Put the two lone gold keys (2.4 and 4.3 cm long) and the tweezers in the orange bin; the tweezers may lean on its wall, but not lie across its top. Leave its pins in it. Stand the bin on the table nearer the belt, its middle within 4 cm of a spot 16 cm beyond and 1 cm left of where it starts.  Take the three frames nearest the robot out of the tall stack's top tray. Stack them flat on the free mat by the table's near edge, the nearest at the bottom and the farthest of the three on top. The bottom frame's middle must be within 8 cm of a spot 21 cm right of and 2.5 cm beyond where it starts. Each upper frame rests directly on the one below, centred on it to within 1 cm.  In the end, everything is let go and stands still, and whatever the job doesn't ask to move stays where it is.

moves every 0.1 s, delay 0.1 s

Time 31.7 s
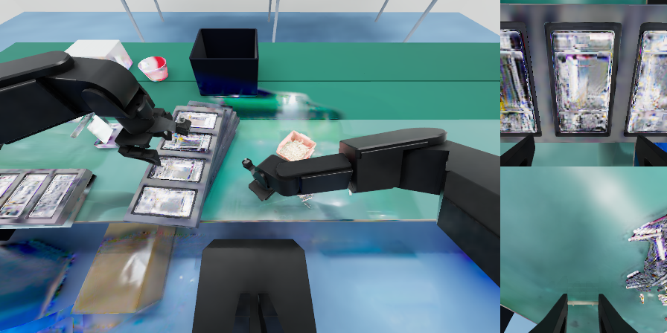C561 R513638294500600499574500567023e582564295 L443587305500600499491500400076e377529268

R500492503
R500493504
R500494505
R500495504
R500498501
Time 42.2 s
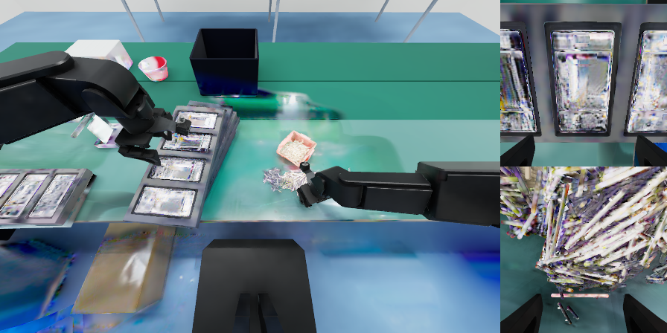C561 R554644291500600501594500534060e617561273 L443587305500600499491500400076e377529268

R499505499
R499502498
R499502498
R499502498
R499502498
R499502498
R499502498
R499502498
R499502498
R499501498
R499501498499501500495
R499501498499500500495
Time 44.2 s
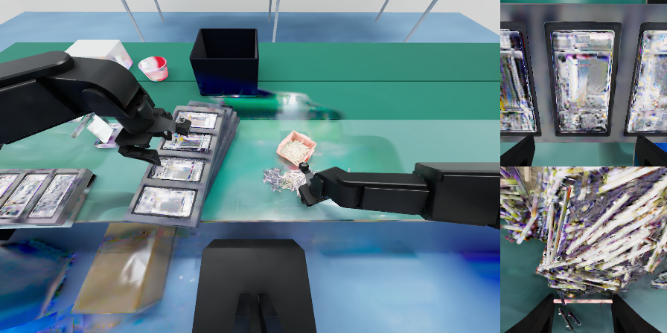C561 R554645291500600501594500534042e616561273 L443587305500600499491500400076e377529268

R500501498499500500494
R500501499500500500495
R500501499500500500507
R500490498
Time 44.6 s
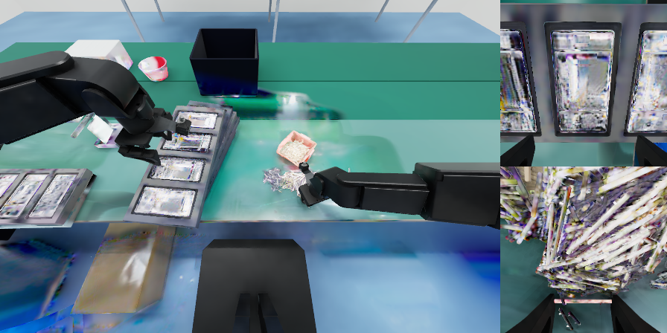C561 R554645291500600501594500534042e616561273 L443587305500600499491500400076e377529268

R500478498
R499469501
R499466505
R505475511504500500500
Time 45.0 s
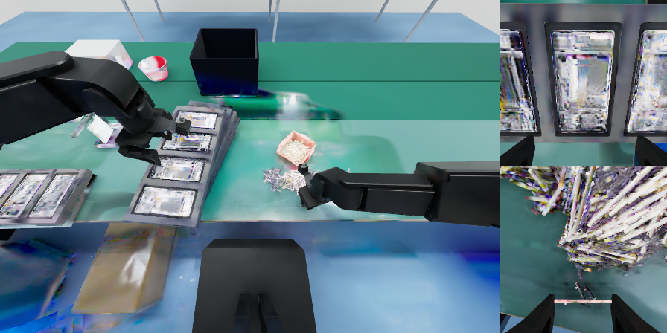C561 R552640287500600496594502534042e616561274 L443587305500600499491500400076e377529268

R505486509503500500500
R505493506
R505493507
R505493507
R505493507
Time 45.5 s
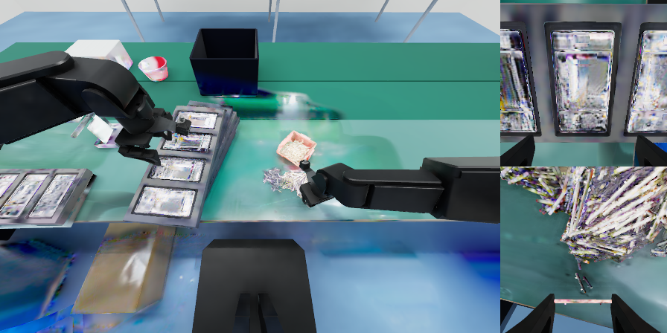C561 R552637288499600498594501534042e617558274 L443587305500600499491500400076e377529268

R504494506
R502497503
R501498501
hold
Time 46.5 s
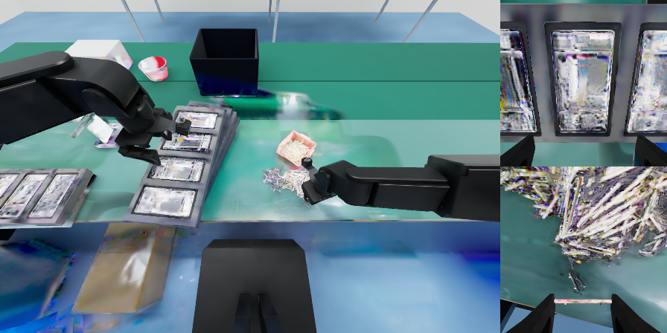C561 R553635290500600499594501534042e618556275 L443587305500600499491500400076e377529268

R495471537502507501500
R492471543502507501500
R493482544501507501500
R489493542501506501500
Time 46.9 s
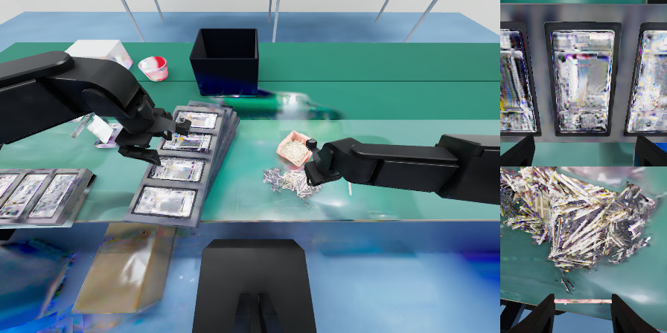C561 R554625300501600499596500527042e618550278 L443587305500600499491500400076e377529268

R491500536500506500500
R492501535500506500500
R493501539500507500500
R493501538500506501500
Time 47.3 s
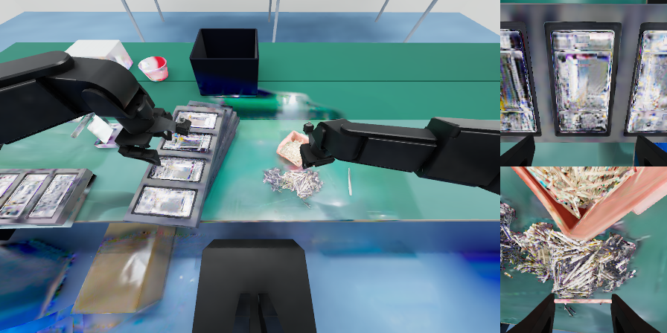C561 R552623314501600500598499519042e614549283 L443587305500600499491500400076e377529268

R492501539500506501500
R493501538499507500500
R492501537500506500500
R491507534500506501500
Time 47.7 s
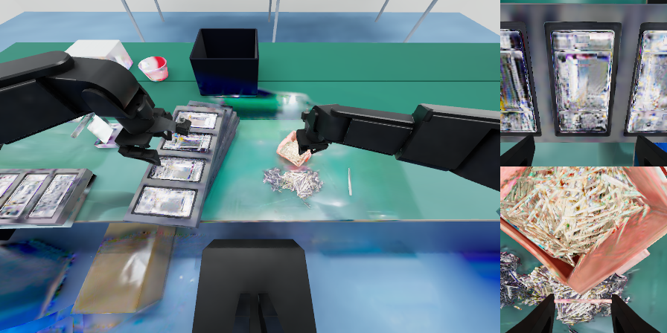C561 R551623330501600500599499511042e607549289 L443587305500600499491500400076e377529268

R493513528499506501500
R494515523499505500500
R494513517499504501500
R494509509
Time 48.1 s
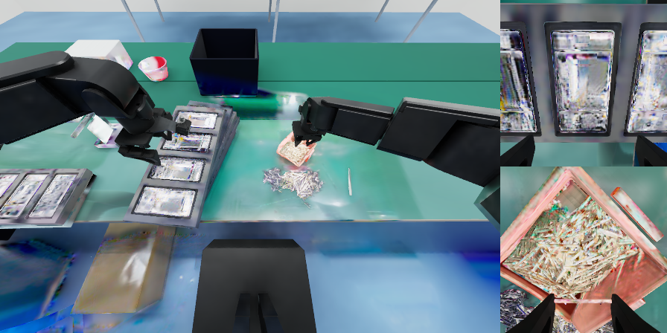C561 R550626341501600500600499505042e601550293 L443587305500600499491500400076e377529268

R495511502
R494514499
R492515498
R491515497
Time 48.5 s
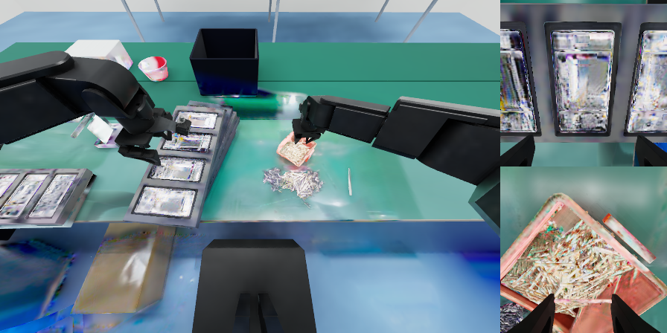C561 R551627344501600502600499504042e599550293 L443587305500600499491500400076e377529268

R492516495
R493517494
R492517494
R492515494
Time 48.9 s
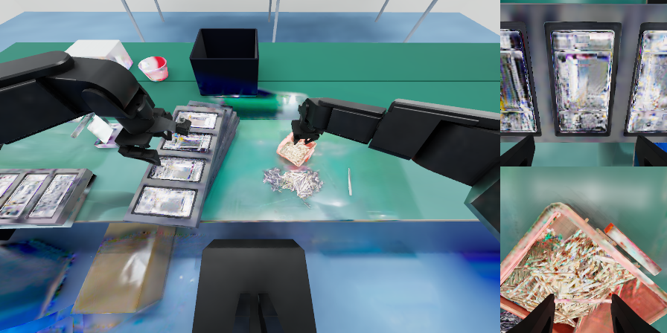C561 R551630345501600502600499503042e598552294 L443587305500600499491500400076e377529268

R491512493
R492509494
R492508494
R492509494
R492508494
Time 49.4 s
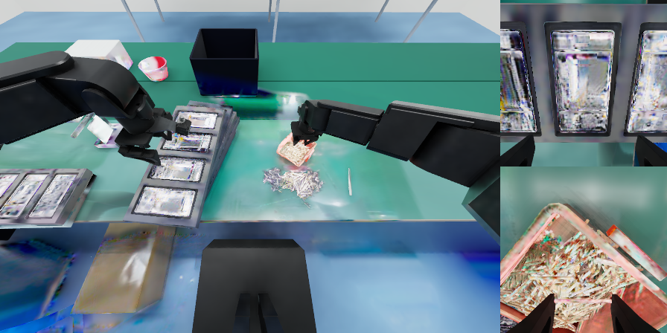C561 R551631345501600502600499503042e597553294 L443587305500600499491500400076e377529268

R493507495
R497503498
hold
hold
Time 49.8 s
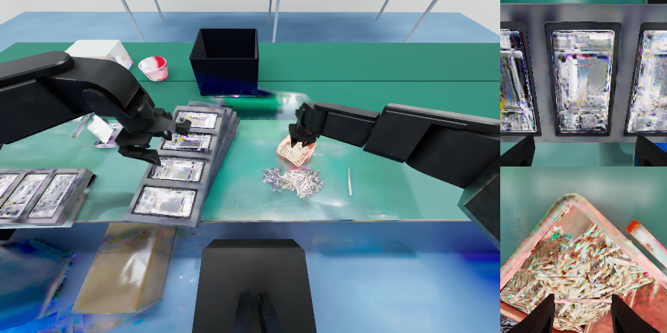C561 R549633343500600500600500504042e596554294 L443587305500600499491500400076e377529268

hold
R500501500500500500514
R500501500500500500514
R500501499500500500509
hold
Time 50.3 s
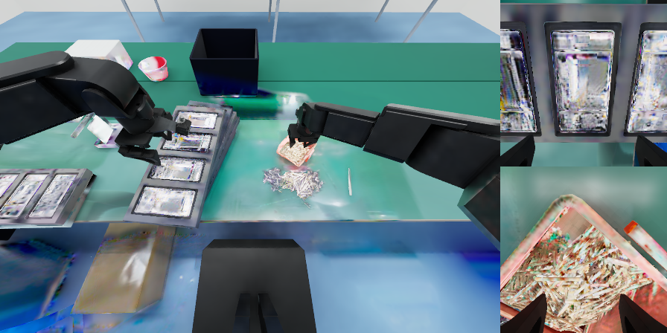C561 R549633344500600500600500503054e596554294 L443587305500600499491500400076e377529268

hold
hold
R500483499
R501466499
R512468493502500500495
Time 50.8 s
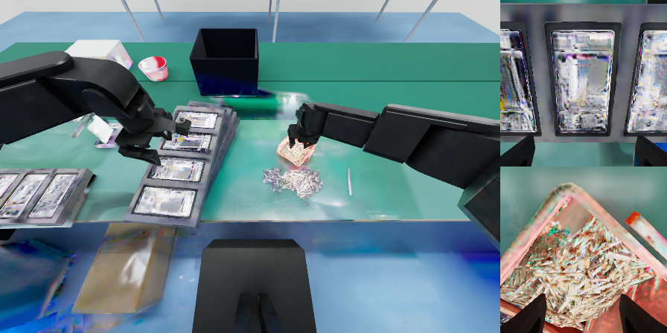C561 R548632341500600498600500503055e597553293 L443587305500600499491500400076e377529268

R531474492504504499495
R539485485501506499500
R535491482501506500496
R531495481501505500496
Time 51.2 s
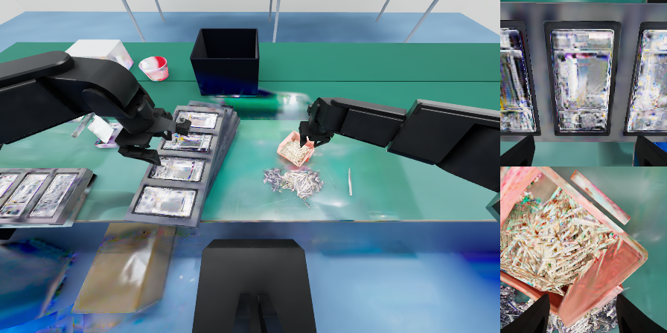C561 R557624337500600500600500497049e607549289 L443587305500600499491500400076e377529268

R532501476500505500500
R524502483499503500500
R524500484499503500495
R527498484501505500495
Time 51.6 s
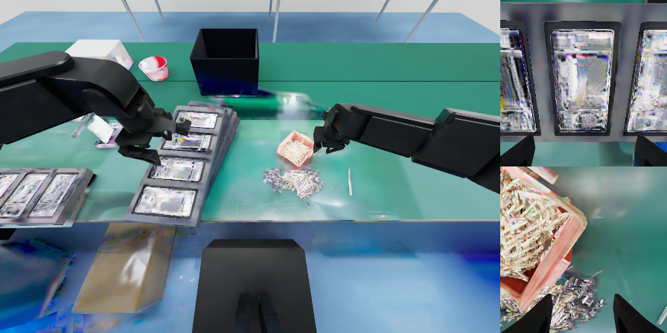C561 R567624330500600500600500491044e616549281 L443587305500600499491500400076e377529268

R536500477500506500500
R528501482499505499500
R525499485500504499495
R526498483501504500495
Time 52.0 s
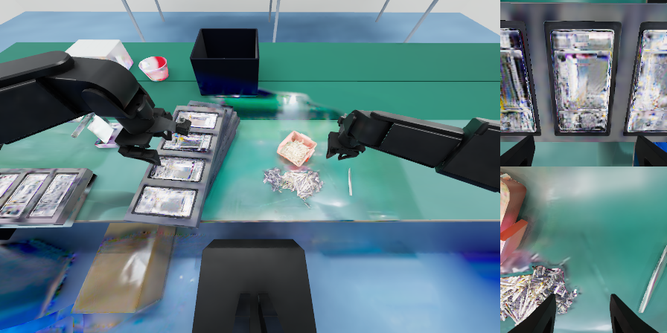C561 R577625324500600500599500484039e623547273 L443587305500600499491500400076e377529268

R534500476500505500494
R530500483500505499495
R524502485500504499500
R521505485500504500500
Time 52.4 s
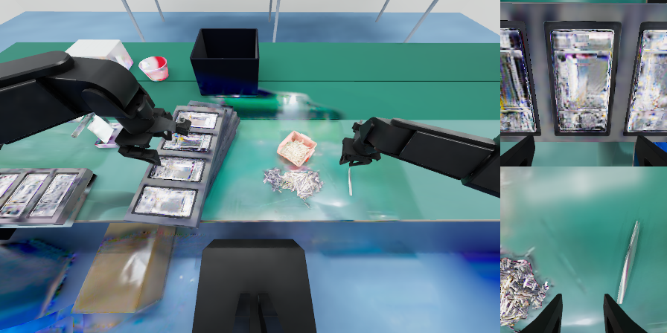C561 R587626318500600501598500478030e629546265 L443587305500600499491500400076e377529268

R524507481499504500500e513502477
R529505484500505498500e513500477
R518501492501503498500
R510503496
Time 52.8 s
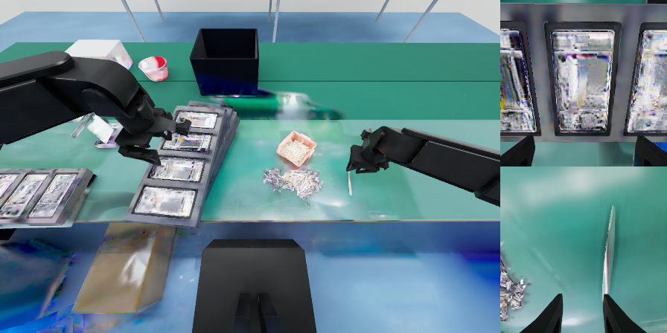C561 R593629312499600500596501473030e633547259 L443587305500600499491500400076e377529268

R508506497
R511509494
R512507494
R513505497
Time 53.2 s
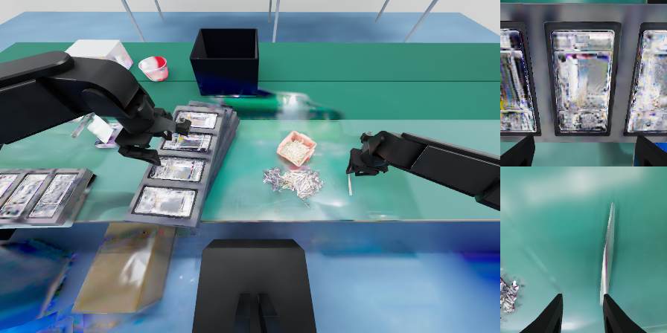C561 R593631311498600501597502475030e633548258 L443587305500600499491500400076e377529268

R513505497
R513506496
R513506496
R512503497
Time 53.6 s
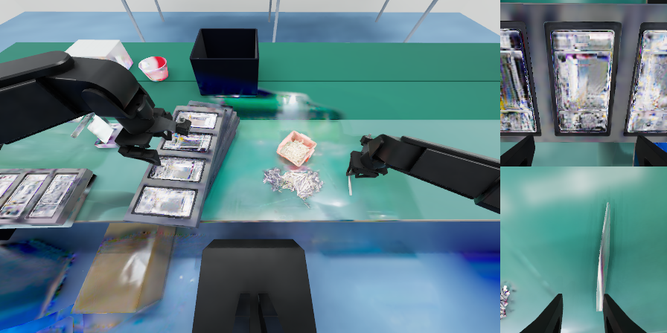C561 R595634310498600501597502475030e633549257 L443587305500600499491500400076e377529268

R510500498
R509498499
R509498499
R509498499
R509498499
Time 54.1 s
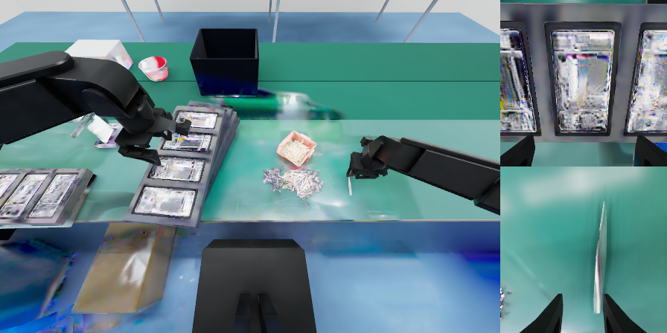C561 R596635310499600501597501474030e633549257 L443587305500600499491500400076e377529268

R507499499
R502500500
hold
hold
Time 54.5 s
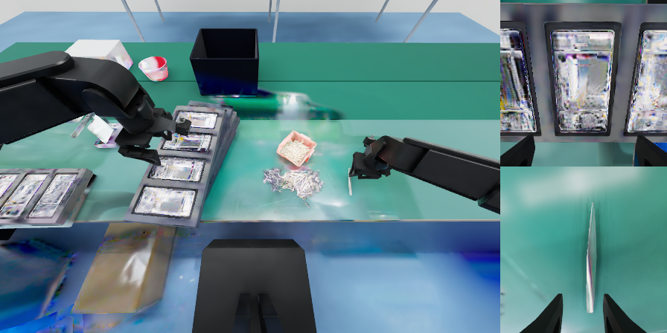C561 R597634310499600500596501473030e634549256 L443587305500600499491500400076e377529268

R503509500
R505515500
R504516498
R501514499
R497513501
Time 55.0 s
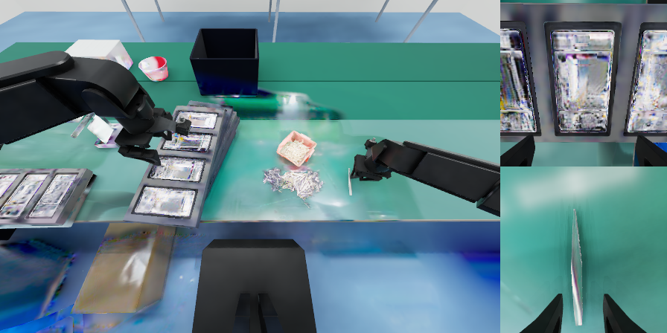C561 R601638309501600501596500472030e634549255 L443587305500600499491500400076e377529268

R495514500
R493513499
R493508500
R493508500
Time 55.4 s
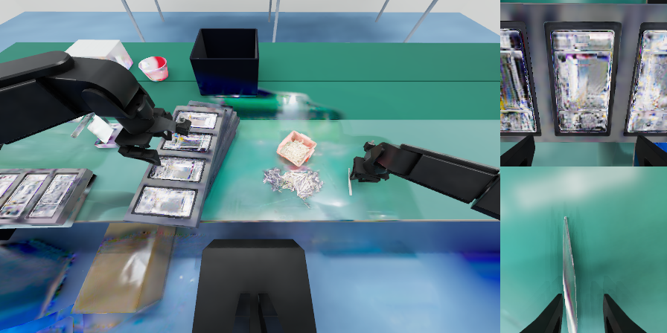C561 R602642309501600501596499472030e633551256 L443587305500600499491500400076e377529268

R492509501
R491511499
R491509499
R492507499
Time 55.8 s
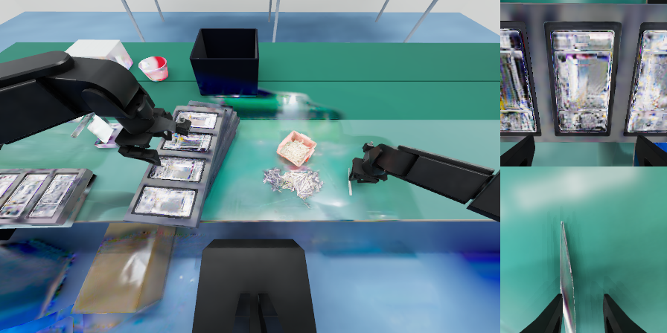C561 R602644310501600501596499472030e632552256 L443587305500600499491500400076e377529268

R492506499
R492505499
R492505499
R492505499
R492504499
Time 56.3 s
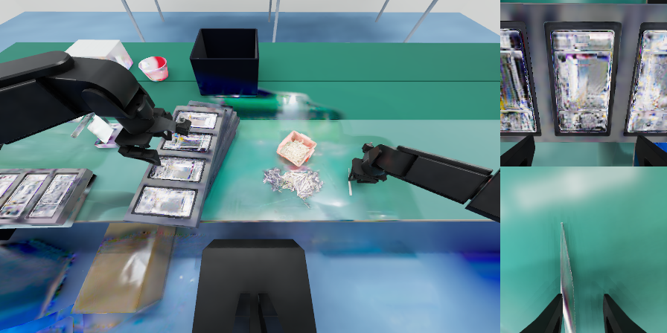C561 R602644310501600501596499472030e632552256 L443587305500600499491500400076e377529268

R492503499
R492503499
R492503499499499501495
R492503499499499502495
R493503499500499501493
R495503499500499501493
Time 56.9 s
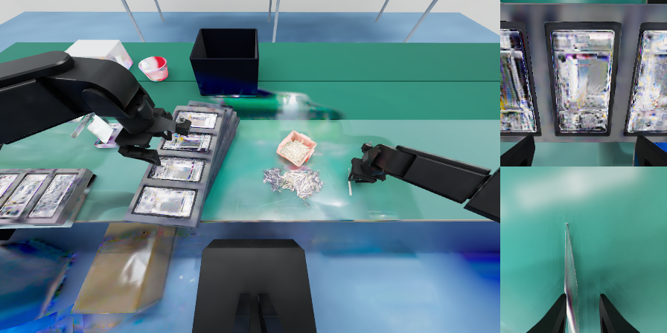C561 R602644310500600501596500472023e632553256 L443587305500600499491500400076e377529268

R495503499499499501493
R497503498499499500493
R498503498499499500494
R499503498499500499495
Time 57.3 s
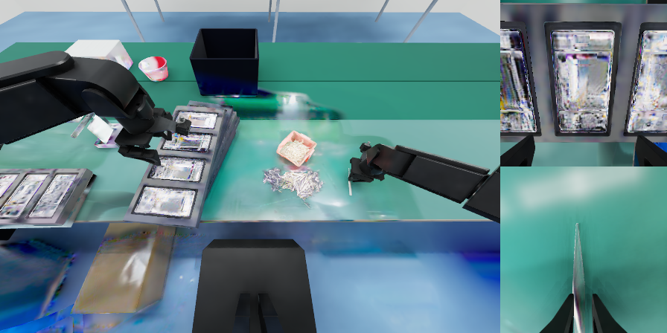C561 R600644311499600501596501473012e632553256 L443587305500600499491500400076e377529268

R501503498499500499495
R502503497499500499495
R502503497499500499495
R502503497499500499495
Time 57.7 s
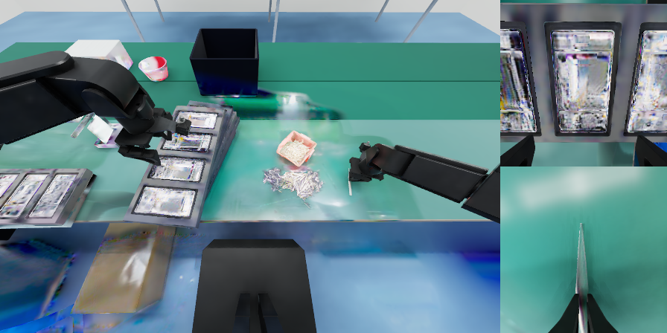C561 R600644311499600501596501473006e632553257 L443587305500600499491500400076e377529268

R501503497
R501503496
R501503497
R501491497499499500506
R501479497
R500470499
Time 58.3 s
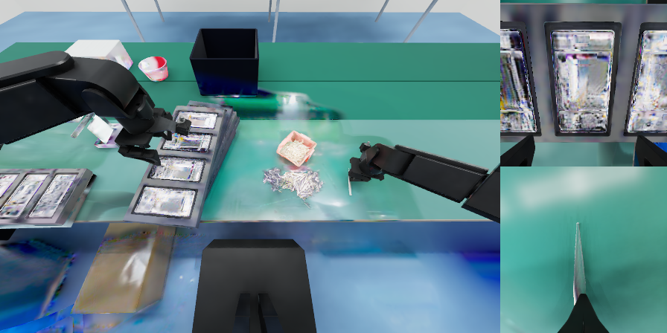C561 R600644309499600499596501472000e632553256 L443587305500600499491500400076e377529268

R501465503
R501471510504499500500
R500482510504499500500
R501490507
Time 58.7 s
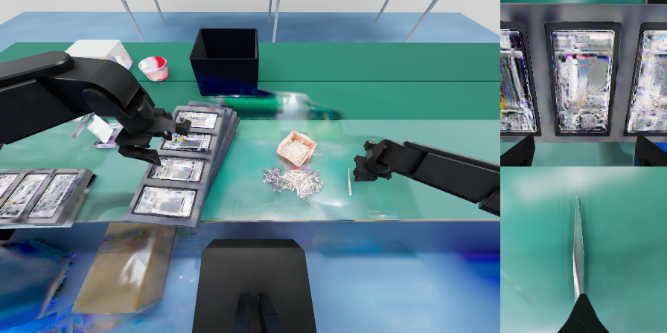C561 R600637307499600497596500473000e634549255 L443587305500600499491500400076e377529268

R502490507
R502490507
R502490507
R502492506
R502495504
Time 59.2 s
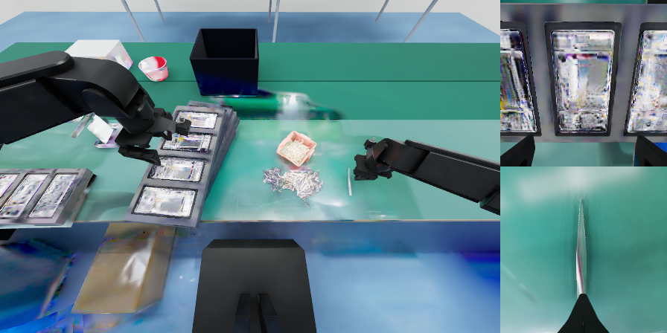C561 R599636308499600498596501473000e634548255 L443587305500600499491500400076e377529268

R501497502
R501498502
R501498502
hold
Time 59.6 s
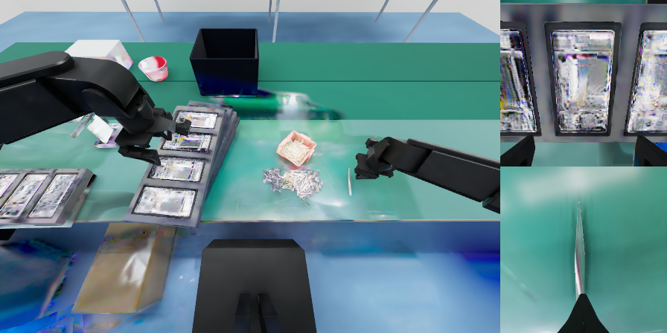C561 R600635308499600499596501473000e634548255 L443587305500600499491500400076e377529268

hold
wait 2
R500505501500500500514
R499510501500500500512
R498515500500501500522
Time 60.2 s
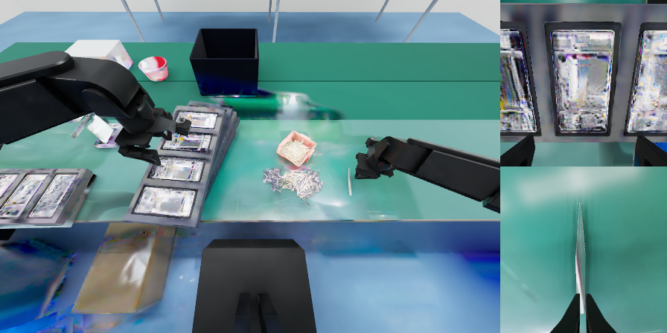C561 R600635309499600500596501473008e634548255 L443587305500600499491500400076e377529268

R499519498499501499515
R494519498499500501520
R492521496498500501513
R495517492497501500506
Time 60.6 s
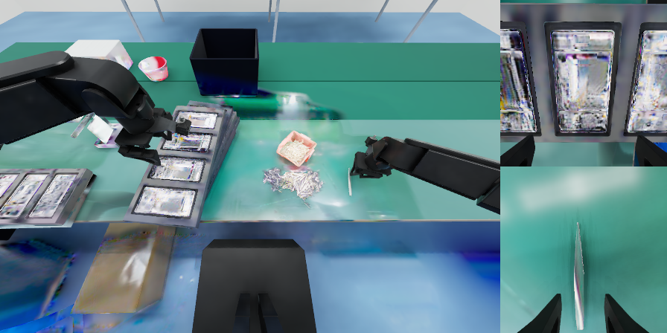C561 R601637312500600503596501473035e633549256 L443587305500600499491500400076e377529268

R495515494
R495515493
R495517493
R494518492497499501500
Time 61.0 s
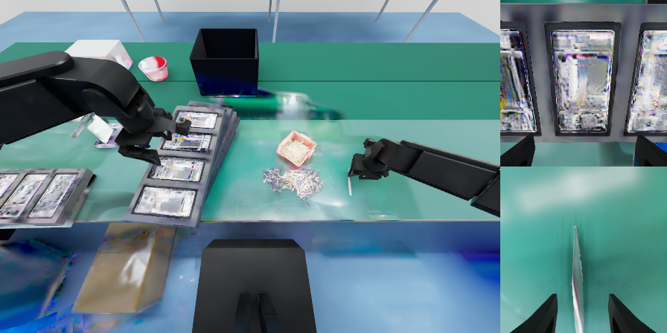C561 R601640312500600502596500472038e633551256 L443587305500600499491500400076e377529268

R494518493
R495518493
R495515492
R495512492
